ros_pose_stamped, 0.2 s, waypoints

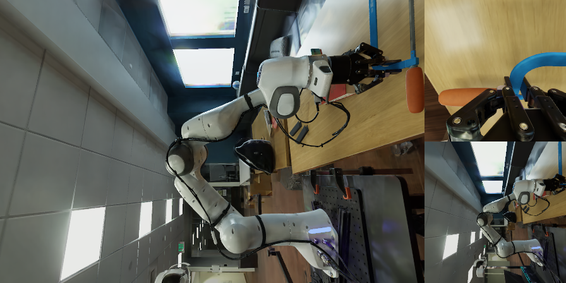R 477 -311 61, -5 -14 -99, 99 -16 -2, 20. Camera 193 -828 516, 18 98 4, 0 4 -100
pose: {position: {x: 0.4771, y: -0.3114, z: 0.0609}, orientation: {x: 0.759, y: 0.647, z: -0.062, w: 0.037}}
gripper: {position: 0.0198}

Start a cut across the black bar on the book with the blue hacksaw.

pose: {position: {x: 0.4802, y: -0.3209, z: 0.0461}, orientation: {x: 0.745, y: 0.649, z: -0.122, w: 0.090}}
gripper: {position: 0.0000}
